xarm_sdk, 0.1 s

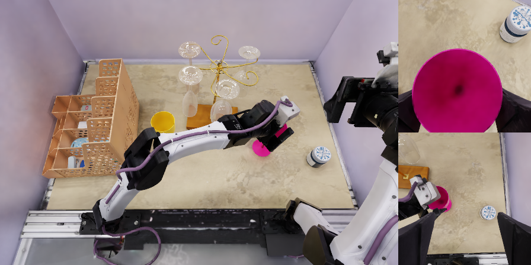R 212 -346 411, 87 -3 -50, -3 -100 1, 86. L 284 -252 148, 40 -75 -53, -88 -48 1, 82. Camera -112 9 859, 48 0 -88, 0 -100 0
right.set_servo_cartesian([211.7, -346.2, 410.8, 178.3, -60.2, 0.0])
right.set_gripper_position(845)
left.set_servo_cartesian([283.7, -251.7, 148.0, 178.8, -57.9, -60.3])
left.set_gripper_position(798)

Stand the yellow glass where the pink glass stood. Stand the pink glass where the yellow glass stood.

right.set_servo_cartesian([214.9, -343.6, 409.0, 180.1, -59.8, -0.3])
right.set_gripper_position(850)
left.set_servo_cartesian([282.9, -256.1, 135.4, 179.9, -58.9, -62.8])
left.set_gripper_position(631)
